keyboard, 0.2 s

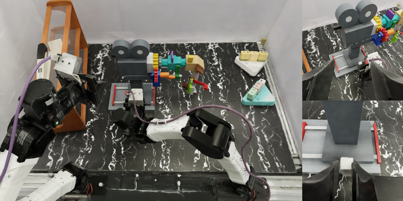R -88 842 499, 4 25 97, 100 0 -4, 20. L -189 542 407, 41 15 90, 91 -5 -41, 59. Camera 921, -3 85 52, 100 4 0

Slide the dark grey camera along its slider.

R> d3 x20 L> x1
